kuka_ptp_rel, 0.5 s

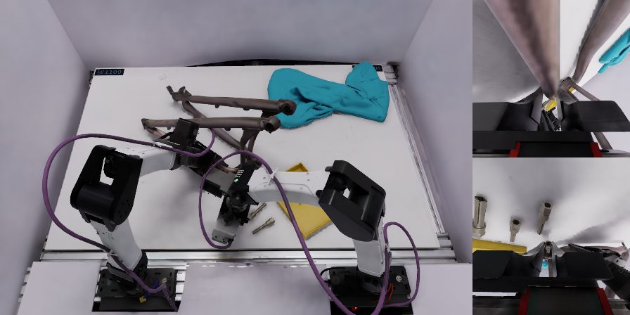R joints 64 113 77 -43 7 -100, 232 36 36, 20 10 -97, 27 95 15, 18. L joints -21 103 53 -11 17 -75, 334 88 29, 34 -44 -83, 66 -52 54, 28. Camera -176 24 953, 51 1 -86, 0 -100 -2

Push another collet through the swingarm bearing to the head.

R: PTP_REL {A1 -1.21, A2 -0.39, A3 -0.52, A4 0.16, A5 -0.20, A6 -1.30}
R: GRIP(0.0)
L: GRIP(0.0)
